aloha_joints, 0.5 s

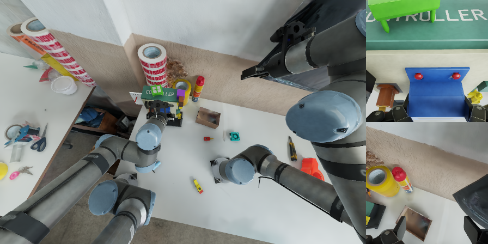R joints -71 -53 -111 -78 81 15, 374 -363 425, 49 0 -87, 1 -100 1, 87. L joints -115 -76 -144 -8 98 -9, 366 30 190, 65 -15 -74, -22 -98 1, 72. Camera 69 6 762, 37 -13 -92, -15 -99 7
[-2.006, -1.324, -2.522, -0.143, 1.706, -0.166, 0.82, -1.243, -0.929, -1.936, -1.359, 1.414, 0.268, 0.99]

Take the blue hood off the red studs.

[-2.006, -1.297, -2.502, -0.189, 1.706, -0.166, 0.37, -1.243, -0.929, -1.936, -1.359, 1.414, 0.268, 0.99]
